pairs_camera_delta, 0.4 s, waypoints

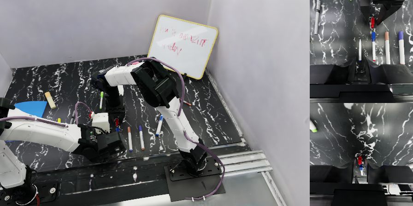R -173 76 936, 1 61 80, 99 -9 5, 34. L -203 171 825, -11 -14 98, 99 -7 10, 30. Camera 765, 0 -67 -75

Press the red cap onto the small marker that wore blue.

R: position x=-2 y=+0 z=+2 rotation rx=+0.3 ry=-0.2 rz=+0.2 | L: position x=-1 y=+8 z=+18 rotation rx=-0.7 ry=+1.4 rz=+0.0 grip=+1
